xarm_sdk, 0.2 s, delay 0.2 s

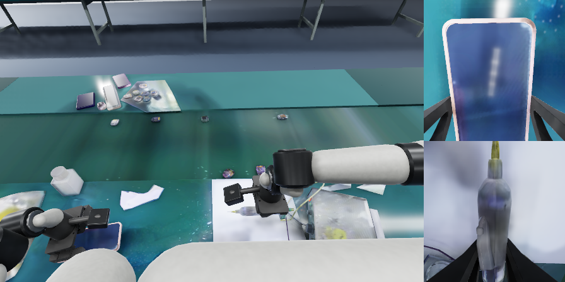R 322 -74 96, -1 0 -100, 100 4 -1, 24. L 273 398 47, 3 -20 -98, -99 -16 0, 77. Base. Camera 63 58 630, 70 0 -71, -1 -100 -2
right.set_servo_cartesian([322.4, -74.3, 95.9, -179.5, -0.3, 92.3])
right.set_gripper_position(222)
left.set_servo_cartesian([272.6, 398.2, 46.7, 179.9, -11.5, -80.8])
left.set_gripper_position(730)
base.move(0.0, 0.0, 0.0)

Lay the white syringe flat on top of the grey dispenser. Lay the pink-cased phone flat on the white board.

right.set_servo_cartesian([306.8, -139.6, 95.5, -180.1, -0.8, 97.5])
right.set_gripper_position(0)
left.set_servo_cartesian([283.6, 321.1, 43.5, 178.7, -12.5, -102.5])
left.set_gripper_position(347)
base.move(-0.1, 0.1, 0.0)
